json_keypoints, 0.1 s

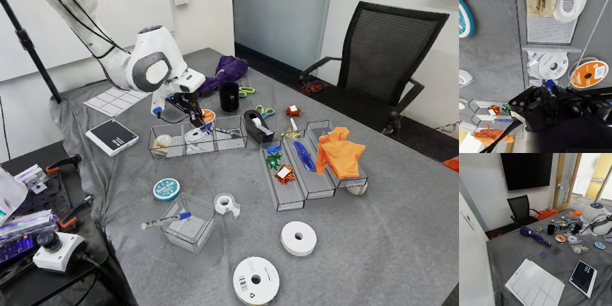R 604 -61 71, 25 -13 -96, 46 89 0, 17. Camera 282 -728 611, 39 63 -67, 82 -58 -6
{"arm": {"points": [574.0, -44.6, 186.4, 595.5, -76.9, 71.3, 612.6, -44.3, 71.3]}}

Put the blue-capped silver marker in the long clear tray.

{"arm": {"points": [575.3, -44.7, 185.7, 600.6, -69.7, 70.7, 609.9, -52.0, 70.6]}}
